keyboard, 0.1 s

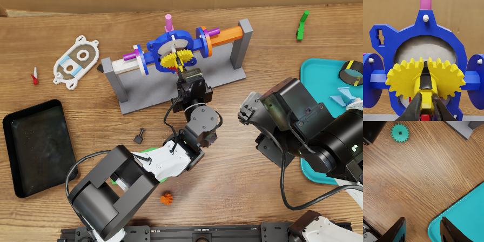R 166 606 180, -10 93 34, 63 -21 75, 32. L -16 687 370, -31 0 95, 95 0 31, 10. Camera 908, -2 94 33, 100 2 0

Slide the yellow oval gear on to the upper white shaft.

L> r1 w1 x10
